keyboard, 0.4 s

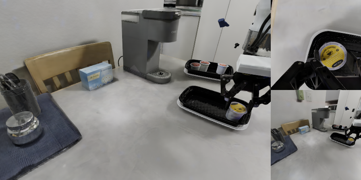R 306 285 358, 1 100 -1, -91 1 42, 50. Camera 357, 0 53 85, 100 0 0

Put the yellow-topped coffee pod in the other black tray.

> d3 r38 w38 i1 j1 x40
